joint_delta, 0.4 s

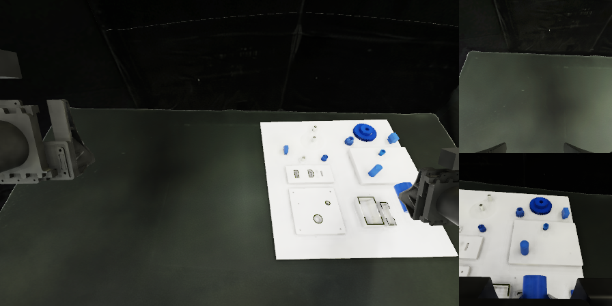R joints -30 79 40 -3 -22 -23, 326 -382 82, 79 -2 -61, 3 -100 7, 28. L joints 1 71 72 -42 1 0, 330 253 234, 75 0 -67, 1 -100 1, 73. Camera 136 -12 539, 56 1 -83, 0 -100 -2

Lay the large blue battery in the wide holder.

R589436466459592588472
